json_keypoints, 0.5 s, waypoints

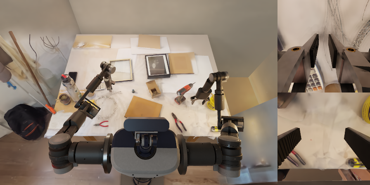R 456 -426 106, -3 0 -100, -1 -100 0, 75. L 632 290 29, 0 0 -100, -100 4 0, 18. Camera -165 15 1293, 52 2 -85, 1 -100 -1
{"right": {"points": [460.3, -426.6, 225.9, 457.1, -378.6, 106.1, 455.8, -473.4, 105.7]}, "left": {"points": [631.7, 290.2, 149.0, 613.1, 290.8, 29.0, 651.0, 289.4, 29.1]}}

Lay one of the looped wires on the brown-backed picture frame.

{"right": {"points": [460.3, -426.6, 225.8, 457.1, -378.6, 106.1, 455.8, -473.4, 105.6]}, "left": {"points": [631.2, 291.3, 134.4, 612.4, 292.5, 14.4, 650.9, 291.0, 14.5]}}
